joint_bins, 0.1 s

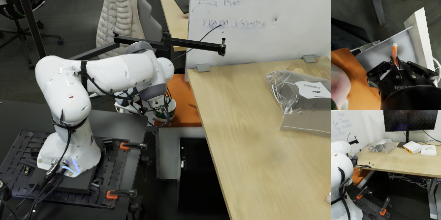R joints 38 97 39 -84 -97 138 58, 534 -91 -313, -2 -6 -100, 33 94 -6, 15. Camera -683 -379 1001, 70 8 -71, 11 -99 0

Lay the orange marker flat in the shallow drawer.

128 128 128 128 129 128 128 0
